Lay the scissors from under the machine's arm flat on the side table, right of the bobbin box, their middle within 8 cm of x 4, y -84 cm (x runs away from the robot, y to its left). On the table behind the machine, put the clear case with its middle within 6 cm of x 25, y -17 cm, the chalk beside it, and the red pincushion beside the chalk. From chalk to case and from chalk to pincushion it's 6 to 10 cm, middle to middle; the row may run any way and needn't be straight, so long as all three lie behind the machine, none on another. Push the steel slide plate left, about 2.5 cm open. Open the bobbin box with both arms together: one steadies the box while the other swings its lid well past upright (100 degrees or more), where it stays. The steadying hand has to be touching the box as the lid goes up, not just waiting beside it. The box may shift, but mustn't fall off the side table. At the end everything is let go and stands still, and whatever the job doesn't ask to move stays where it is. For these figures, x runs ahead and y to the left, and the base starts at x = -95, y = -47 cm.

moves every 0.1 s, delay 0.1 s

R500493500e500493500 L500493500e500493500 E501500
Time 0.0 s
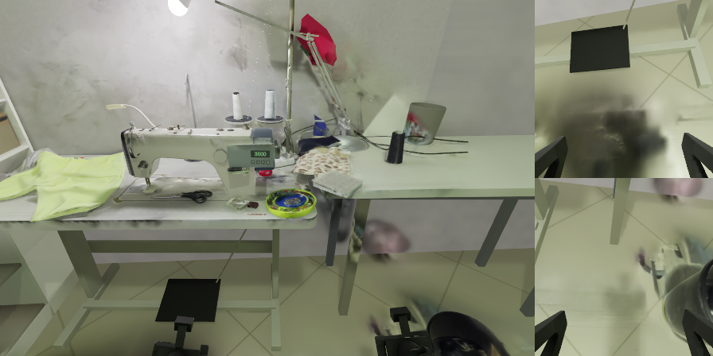C527 R590689367509562578599485501089e581661215 L443692361492562578599515498089e450661210 E500527

R500488499e500486499 L499488499e500486500
R500483499e500480499 L499482499e500480500
R500480499e500478499 L499480499e500478500
R500480498e500478499 L499479499e500477500
R501480498e500477499 L499478499e500477500
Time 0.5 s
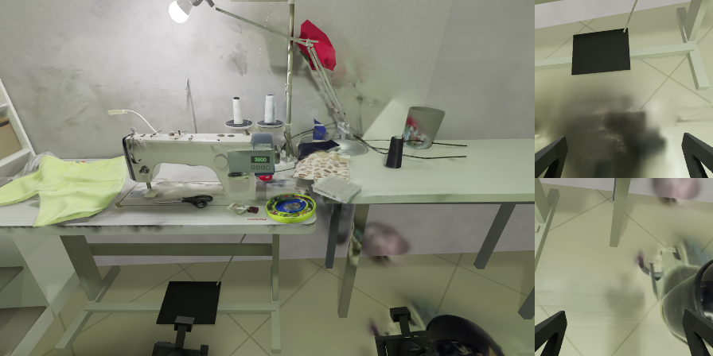C526 R589685369508562578599485501089e580657217 L442688362492562578599515499089e449657212 E500527

R500479499e500477499 L499478499e499477500
R500479499e500477500 L499477500e499477500
R500480499e500478500 L499478500e500478500
R500480499e500478500 L500478500e500478500
R500480499e500478500 L499478500e499477500
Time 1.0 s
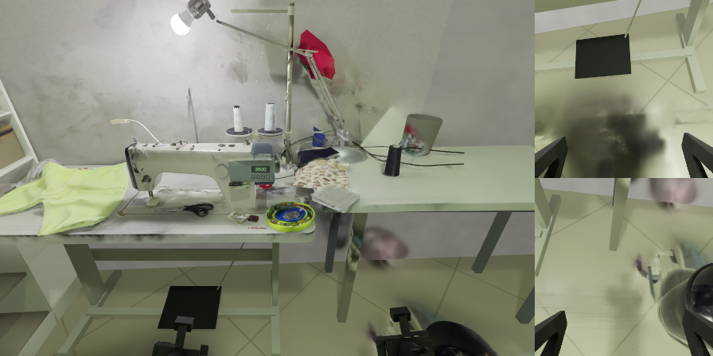C527 R587686371510562578599485499089e575658219 L440689368493562578599515496089e444658217 E500527

R500479499e500477500 L499478500e500477500
R500479499e500477500 L500477500e500477500
R500478499e500477500 L500477499e499477500
R501478500e500477500 L500478499e500477500
R500478500e500477500 L499478500e500477500
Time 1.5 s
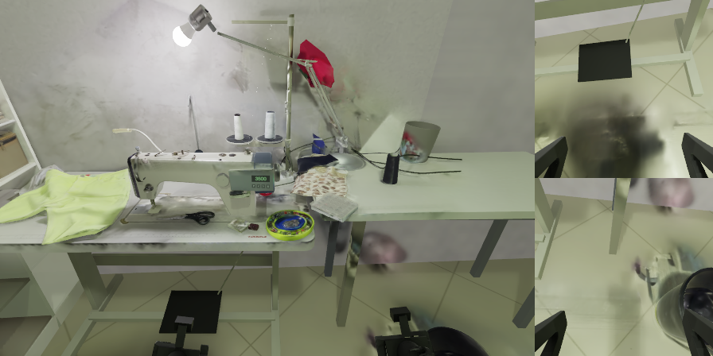C526 R589684370508562578599485502089e581656218 L442687362491562578599515500089e450656212 E500527

R500478500e500478500 L499477500e499478500
R500478500e500478500 L500477500e500478500
R500478500e500478500 L500478500e500477500
R500478500e500477500 L499478500e499477500
R500478500e500477500 L499478500e500477500
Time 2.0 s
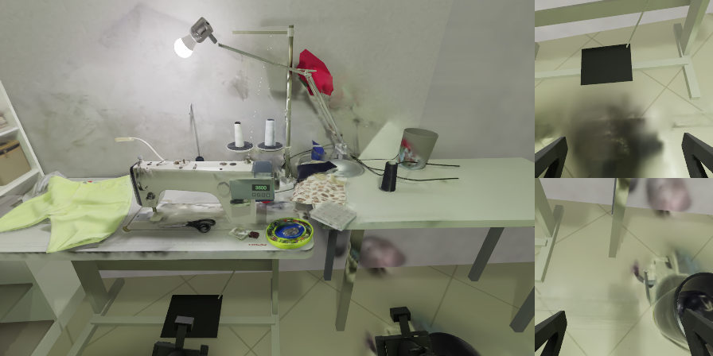C527 R592688366509562578599485501089e583660215 L445691361492562578599515498089e452659210 E500527

R500477500e500477500 L499477500e500477500
R500478499e500477500 L500478499e500477500
R500478500e500478500 L500477500e499477500
R500477500e500478500 L499478500e499478500
R500477500e500478500 L499478500e500478500
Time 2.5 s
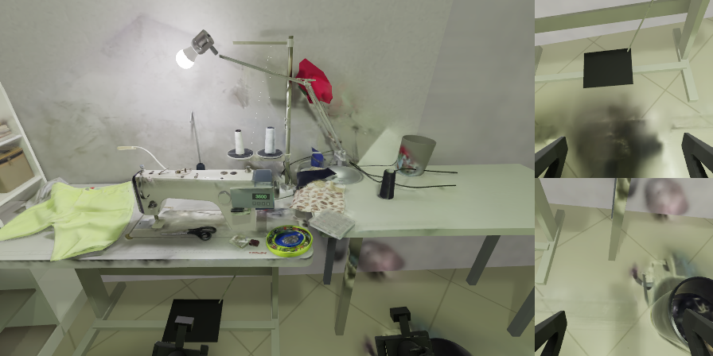C526 R589681368509562578599485500089e579653217 L442684364493562578599515498089e448653213 E500527

R500478500e500477500 L499478500e500477500
R500478500e500477500 L500477500e500477500
R500477500e500477500 L499477499e500477500
R500477500e500477500 L499477500e499477500
R500477500e500477500 L500478500e499477500
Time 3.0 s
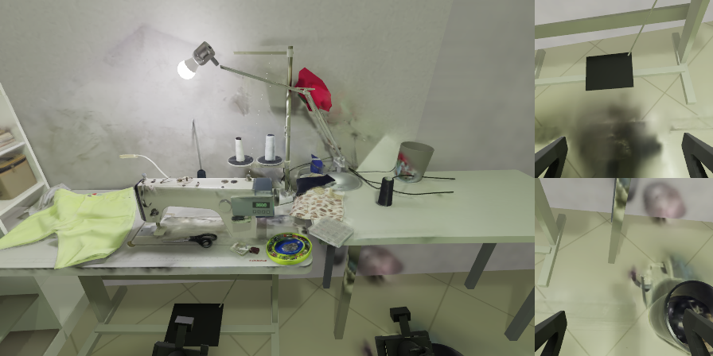C528 R586690365509562578599485500089e575662213 L438693361493562578599515497089e444661210 E500527

R500477500e500478500 L499478500e500477500
R500478499e500478500 L499478500e500478500
R500478500e500478500 L500478500e500478500
R500478500e500477500 L500477500e500477500
R500477500e500477500 L500477500e500477500
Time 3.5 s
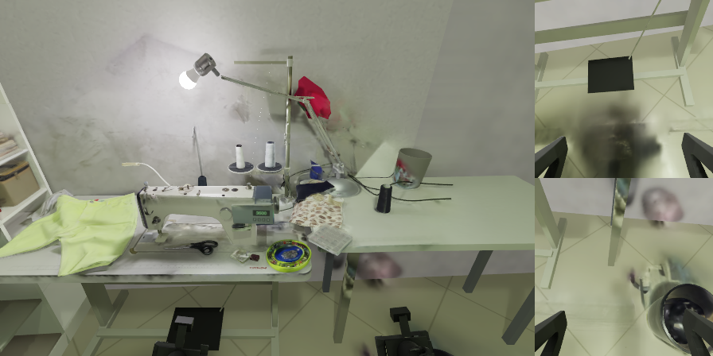C526 R589684366510562578599485499089e577656214 L442687363494562578599515496089e446656212 E500527

R500477500e500477500 L500477499e500477500
R500477500e500478500 L499477500e499477500
R500482500e500482500 L500483500e500482500
R500489500e500489500 L499490500e500489500
R501495500e500495500 L500496499e500494500
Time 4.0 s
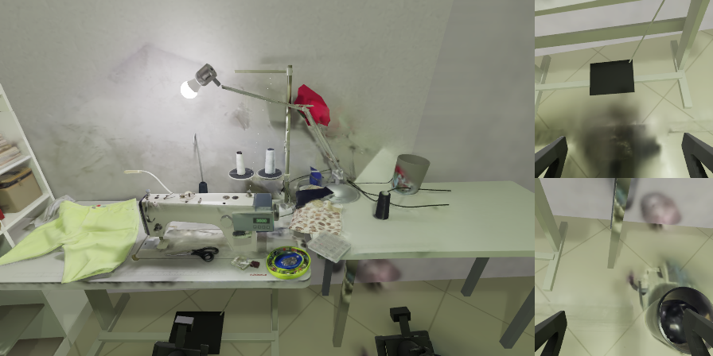C527 R593686372508561579599485502089e585658220 L446689364491562578599515499089e454658214 E500527

Re499496500 Le500496500
Re499497500 Le500497500
Re499497500 Le500497500
hold
hold
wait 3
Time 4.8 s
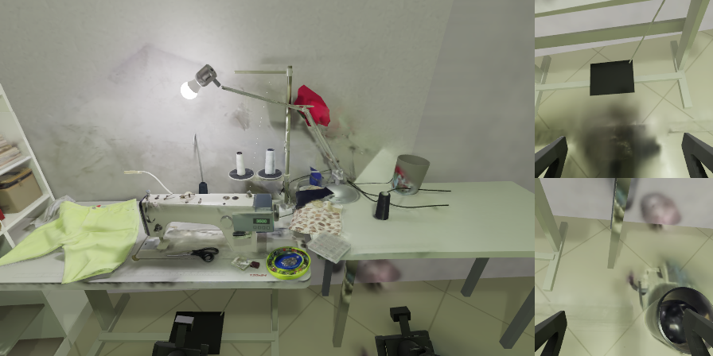C527 R593686371508562578599485502089e585658220 L446689364491562578599515499089e454658214 E500527

B502495499
B504491499
B506486499
B507483499
B508481500
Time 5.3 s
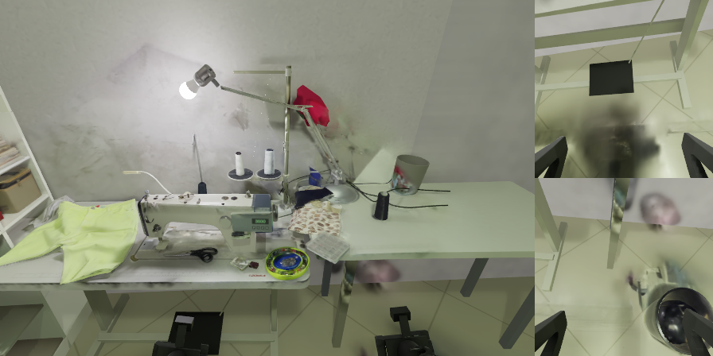C527 R593686372508562578599485502089e586658220 L446689364491562578599515499089e454658214 E500527

B508481500
B509481500
B509481500
B509482499
B509482499
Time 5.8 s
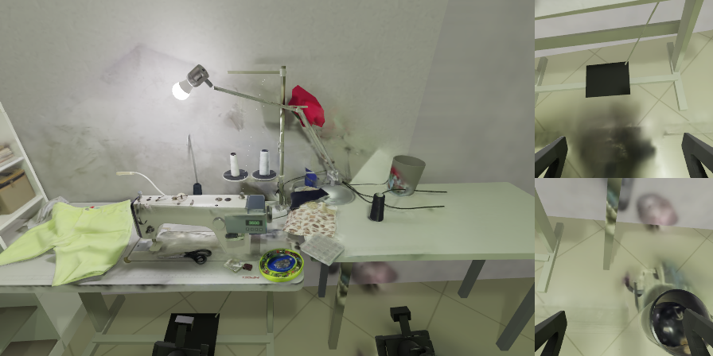C525 R590681369509562578599485501089e580653218 L442684364492562578599515498089e449653213 E500527

B508482500
B508482500
B508481500
B509481499
B509481499
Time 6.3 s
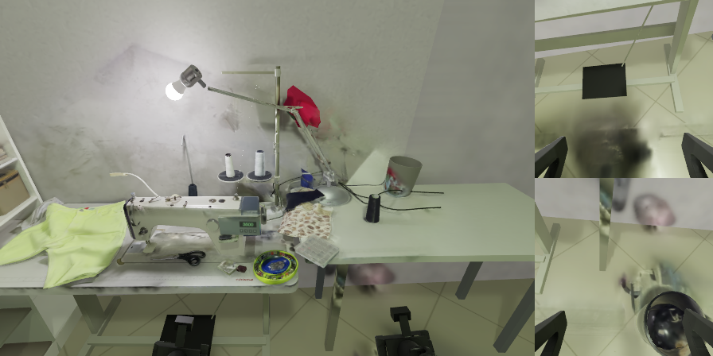C527 R588686367509562578599485501089e579658215 L441689361492562578599515498089e448658211 E500527

B509481500
B509481500
B508482500
B508482499
B508482499
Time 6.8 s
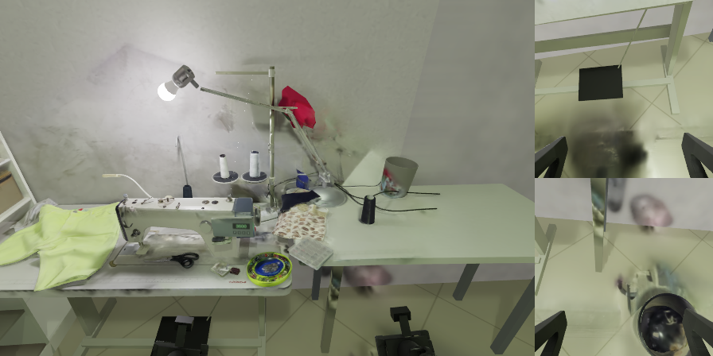C527 R592685367509562578599485500089e581657215 L444688362493562578599515497089e450657211 E500527

B508482500
B509481500
B509481499
B509481499
B509481500
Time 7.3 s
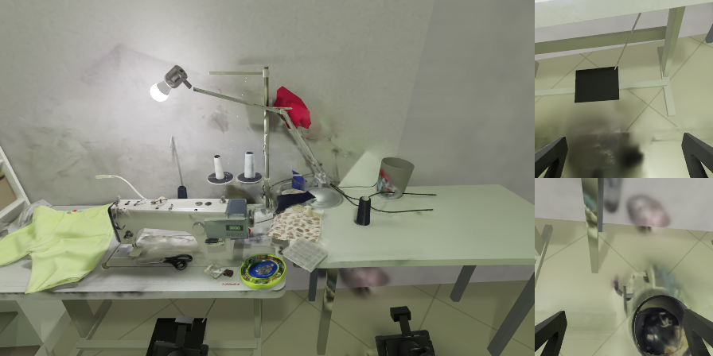C527 R589688368509562578599485500089e579660217 L442691363492562578599515498089e448660213 E500527

B509481500
B508481499
B508482499
B508482500
B509482500
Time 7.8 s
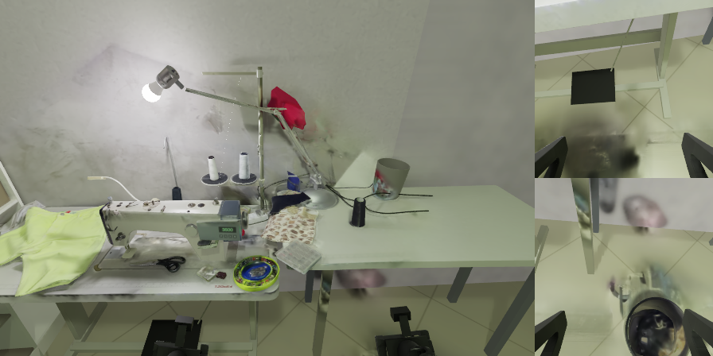C527 R590686369509562578599485501089e581658217 L443689363492562578599515498089e449658213 E500527

B509482499
B509481499
B509481500
B508481500
B508481500
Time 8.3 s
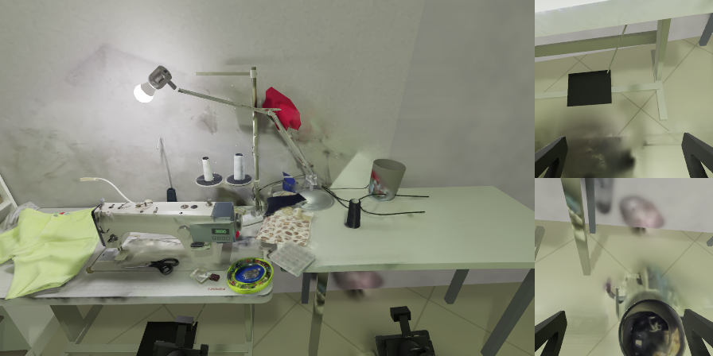C527 R591686369509562578599485501089e581659217 L443689363492562578599515498089e450659213 E500527

B508481499
B508482499
B509482500
B509482500
B509482499
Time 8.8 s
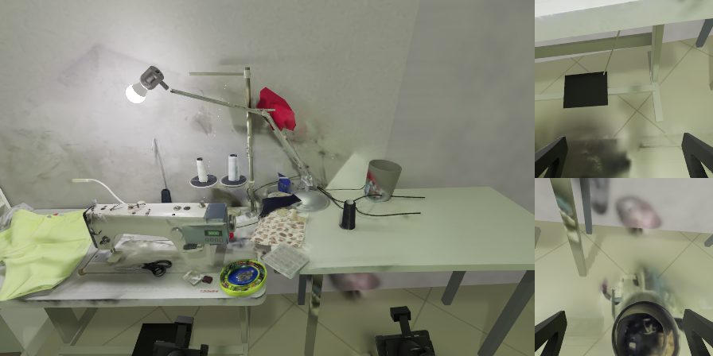C526 R588681366509562578599485501089e579654214 L441684360492562578599515498089e447654210 E500527

B509481499
B508481500
B508481500
B508481499
B509481500
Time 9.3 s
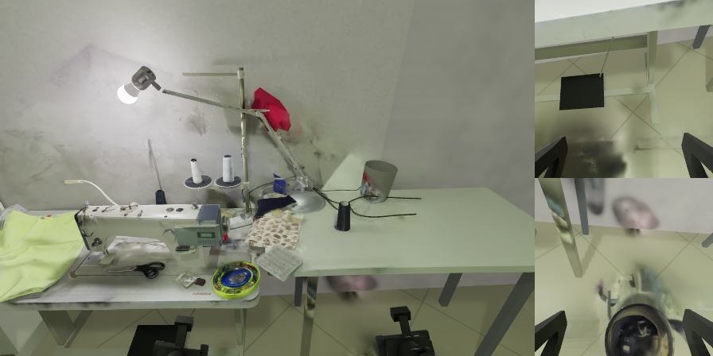C527 R591689368508562578599485501089e582661216 L444692361492562578599515499089e451661211 E500527

B509482500
B509482499
B509482499
B508482500
B508481500
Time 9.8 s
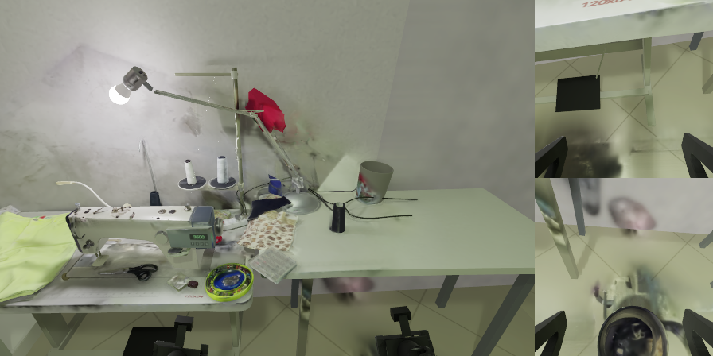C528 R590688367508562578599485501089e581660215 L443691361492562578599515499089e450660210 E500527

B508481500
B507486500
B505490500
B503495500
hold
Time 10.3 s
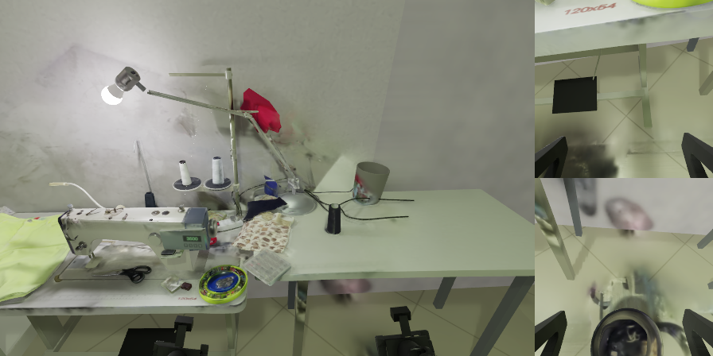C527 R589686367509562578599485501089e580658216 L442689362492562578599515498089e448658211 E500527

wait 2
R497499501e500499501
R491500504500499503500e500499503
R483500507501498508500e500499506
R474499511501497512500e500499509
R466496516502496514500e500498513
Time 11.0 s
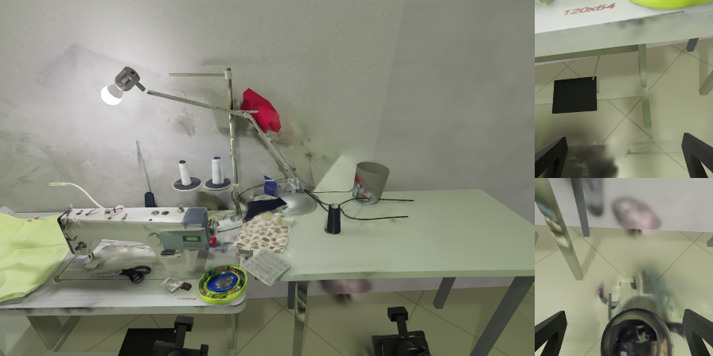C527 R586687368504562578600492502089e580658216 L443689362492562578599515498089e449658211 E500527

R459493519503494517500e500498517
R455491521503494520500e501498519
R454489521502495521500e502497520
R452485521502495522500e502496522
R450481521502494524500e502496523
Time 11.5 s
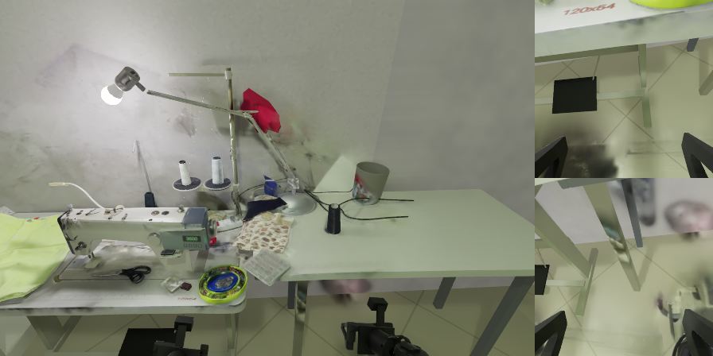C527 R563685376475557579596526511089e580658224 L443689362492562578599515498089e449658211 E500527

R452479521501495525500e502495524
R453476521501495526500e502495525
R456473520501496526500e502494525
R460472519500497525500e502494525
R464472518499497524500e502493524
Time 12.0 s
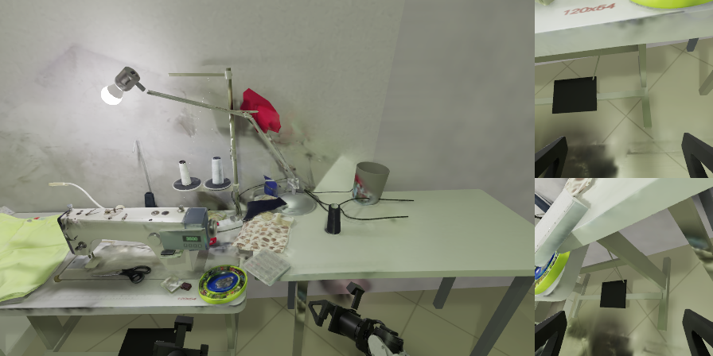C527 R537675384446537575572566519089e580656234 L443689362492562578599515498089e449658211 E500527

R469471518498498524500e502493524
R474471518498499523500e503492523
R479472517498499521500e503492522
R483475516497500519500e502492520
R487478516497500517500e502493518
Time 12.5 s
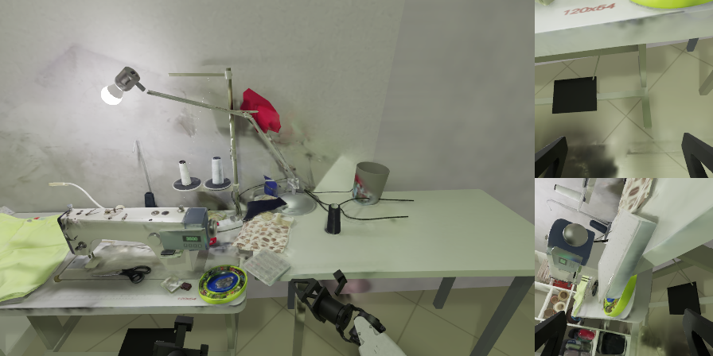C527 R522662391432515572538591517089e581654244 L443689362492562578599515498089e449658211 E500527

R490480514497500515500e502493516
R493483513498501513500e502494514
R497486511498501510500e502495511
R498491508498501507500e502496508
R500494505499501504500e501497505
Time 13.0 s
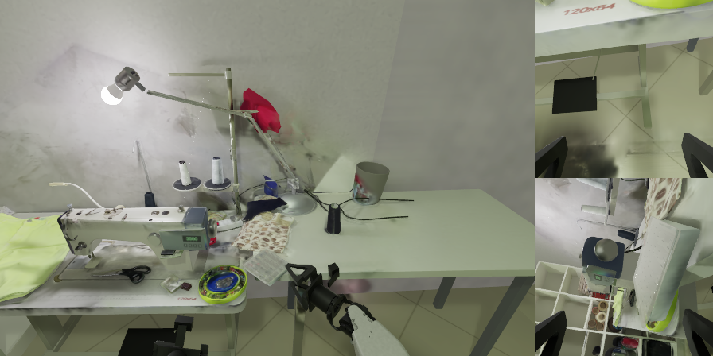C527 R516655396430502572516598512089e581651251 L443689362492562578599515498089e449658211 E500527

R501497503e501498502
R502499502
R501498502
R501498501
R501498501
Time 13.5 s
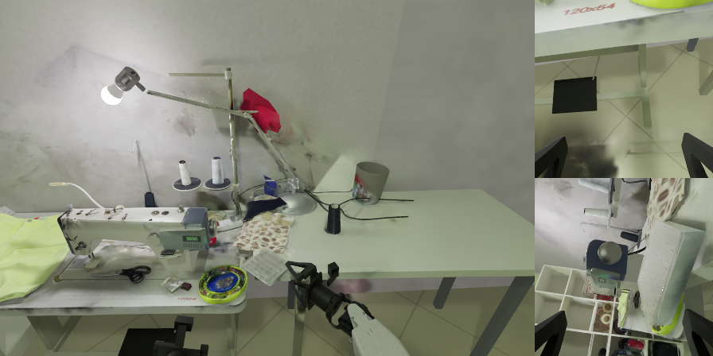C527 R516654397431501572514598511089e581651252 L443689362492562578599515498089e449658211 E500527

hold
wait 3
R500499500500500500460 L507497503503502503495
R500499500500500500460 L514496506507503505495
R500499500500500500460 L530494512514507510481
R500499500500500500480 L543493516518510513484
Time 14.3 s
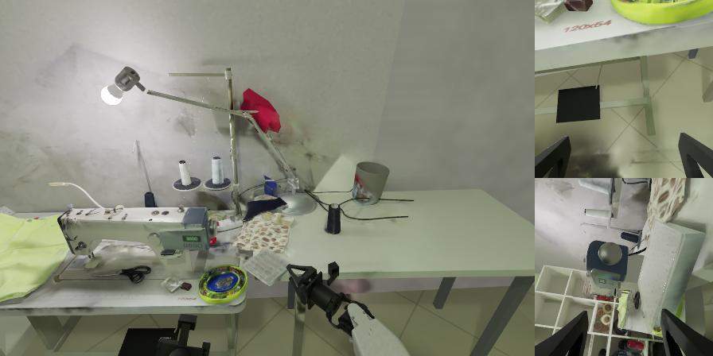C527 R516654397431501572514598512047e581651252 L446686364491554583598521497080e449658211 E500527

L549496515519511516476
L546494517520511516486
L545492519521511516477
L544488522522511516486
L545488522521511516476
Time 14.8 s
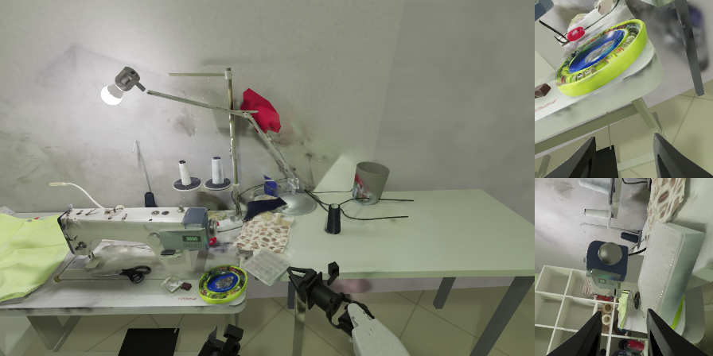C527 R516654397431501572514598512034e581651252 L470684372498521598587548492040e449658214 E500527

L546489521521511516485
L546488526521511516479
L547487532521511516489
L536484544515507511488
L519485537507503505500
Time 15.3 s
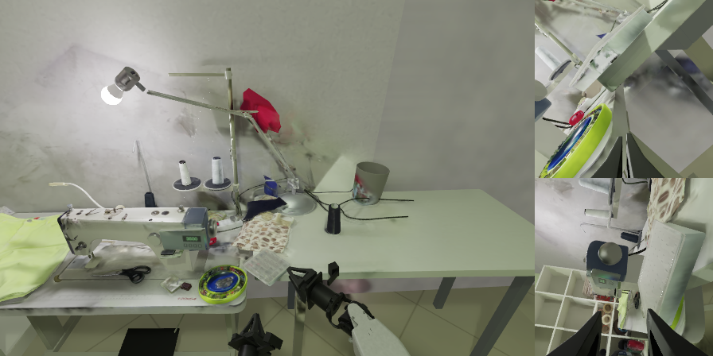C527 R516654397431501572514598512034e581651252 L493682383516488598569573498002e451657230 E500527

L517484539505502502500
L513487527504502501500
L509499527
L509493529
L509497528
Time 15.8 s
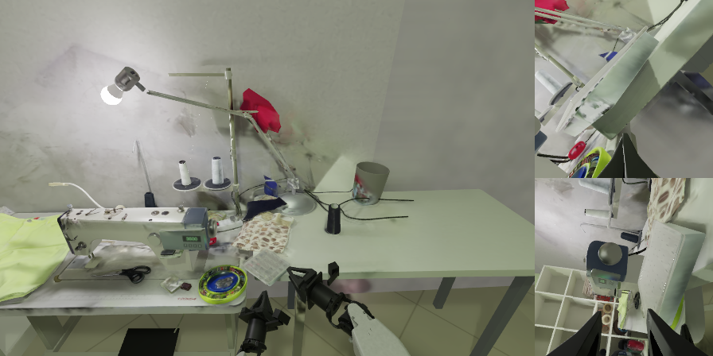C527 R517654397431501572514598512034e581651252 L498677398518482597566575501000e456653247 E500527

L509492525
L507492514
L505496505
L502499500
L502502498
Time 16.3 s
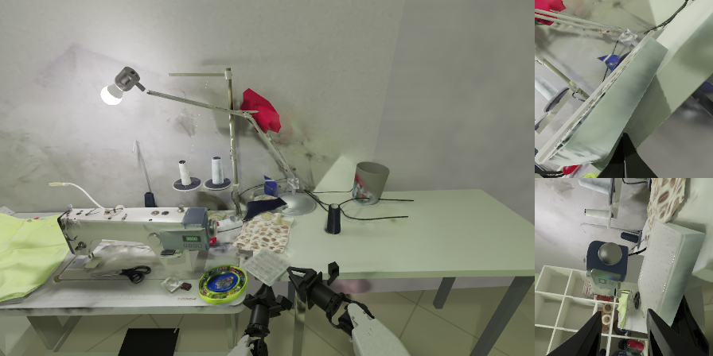C527 R517654397431501572514598512034e581651252 L500674407518481597566575502000e460650256 E500527

L502502498
L502501499
hold
hold
hold
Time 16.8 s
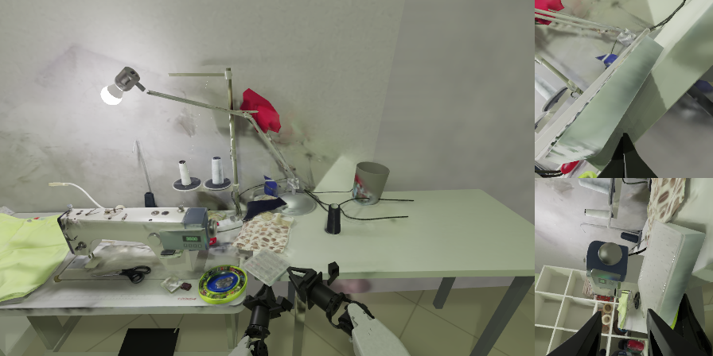C527 R517654397431501572514598512034e581651252 L500675406519482597566575502000e460650255 E500527

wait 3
L500494498
L499491496
L498489494500501500500
L496490495
L494494497
L495496499
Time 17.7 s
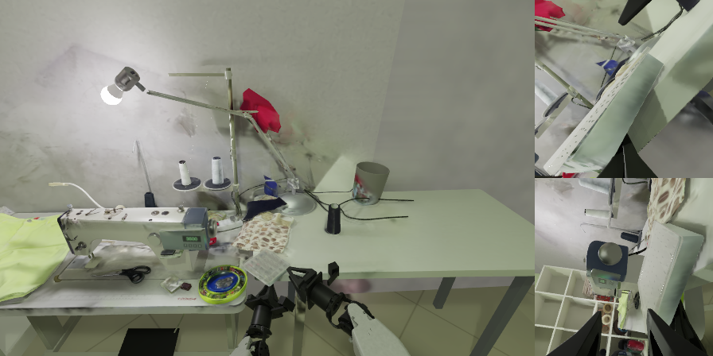C527 R517654397431501572514598512034e581651252 L502672404521482596566575500000e459651253 E500527

L497497501
L497497502
L497497502
L497497502
L497498501
L498498501
L499498501
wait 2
R498507507500498500500
R495514514500496501500
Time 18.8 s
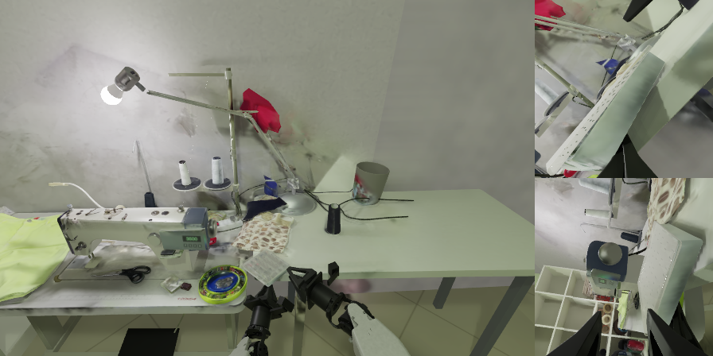C527 R516654397430501572513598512034e581650253 L501672404520482596566575500000e458651252 E500527

R494520521499495500500
R492517523500494500500
R489507519500496500500
R488499515
R486494510
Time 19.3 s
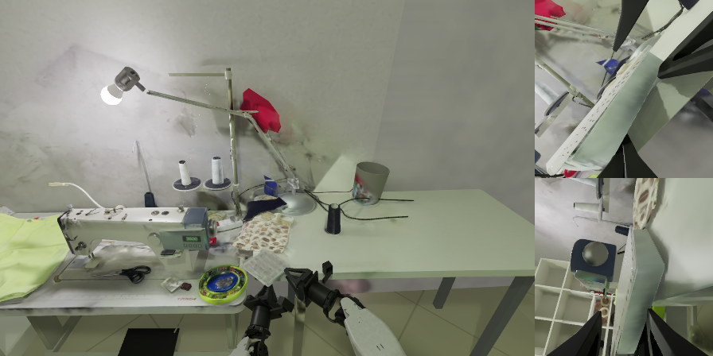C527 R515663406426501567512599512034e579646264 L501672404520482596566575500000e458651252 E500527

R486498509 L500498500
R490498505 L500497500
R494498502 L500496499
R496493500 L500496499
R497489500 L499497500
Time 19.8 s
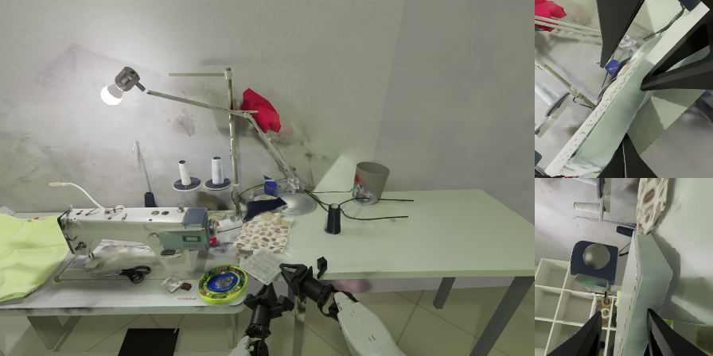C527 R511662409425501567512599512034e576644267 L502671404520482596566575500000e458651252 E500527

R496486500
R496485500
R496485501
R495484502501499500500
R490486502508498493500
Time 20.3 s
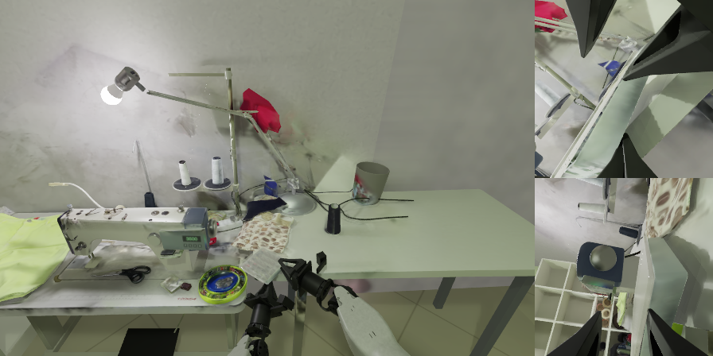C527 R510657409426501567513598512034e577644268 L502670404520481596566575500000e458651252 E500527

R486489501514497485500
R486488502516497483500
R492487504515498485500
R499491504509499492500
R502494503503500498500
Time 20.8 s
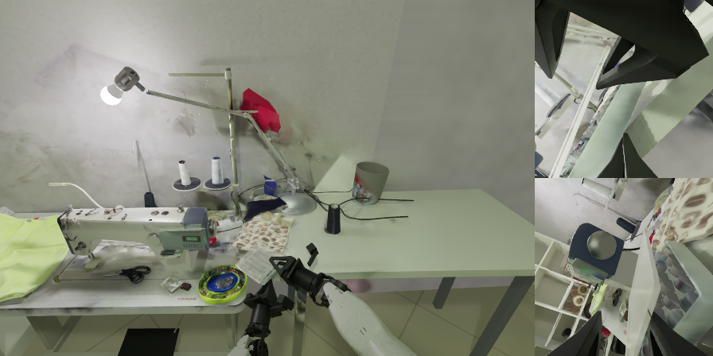C527 R504654409423505564533589533034e579641271 L501670404520481596566575501000e458651252 E500527

R501497501
R500498500
R500498500
hold
R500499500498501500492
R500500500496502499492
R499500500495502499486
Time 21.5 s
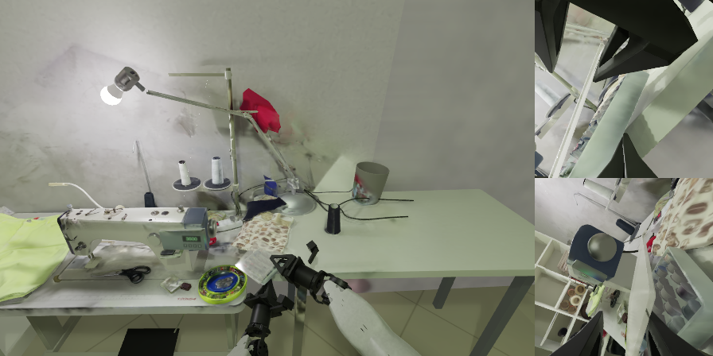C527 R505653411424506565534588533029e580641272 L501670404520481596566575501000e458651252 E500527

R497501499493502499491
R496504498494501499487
R495502497496500500492
R496502498498500500493
R497501498
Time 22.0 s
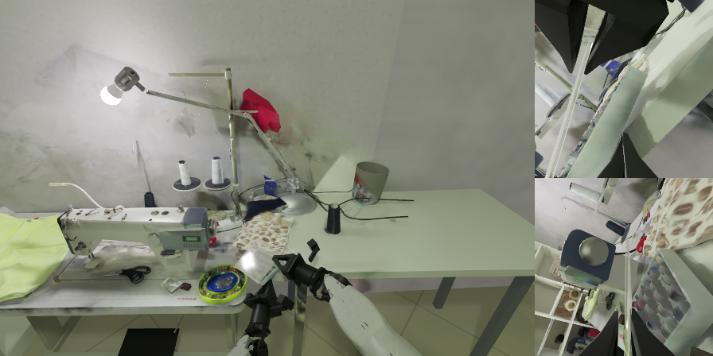C527 R506654411426512567537590525008e579641271 L501670404520481596566575501000e458651252 E500527

R497501498
R497501498
R497500498
R498500499
R498499499
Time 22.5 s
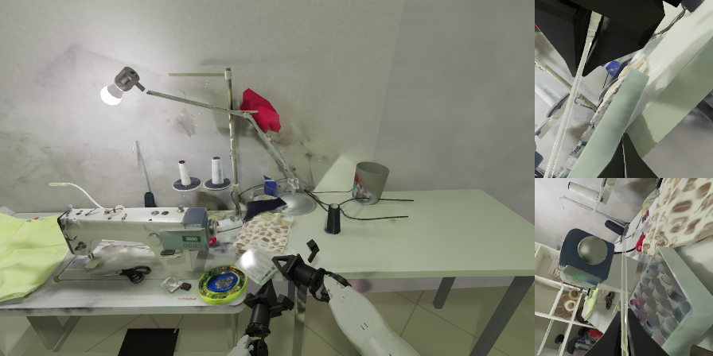C527 R505654411426512567537590524004e579641271 L501670404520481596566575501000e458651252 E500527

hold
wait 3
R500499500500500500495
R500499500500500500495
hold
hold
